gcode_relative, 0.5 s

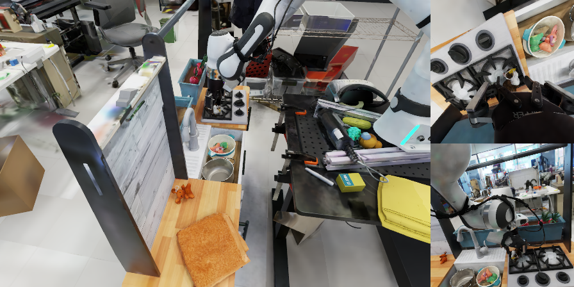R 648 -234 162, 4 1 -100, 31 95 2, 71. Camera 477 712 826, 13 -72 -68, -98 -18 1

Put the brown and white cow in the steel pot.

G91 G1 X0.3 Y0.1 Z-0.4 A0.1 B-0.3 C-0.1 S0.3
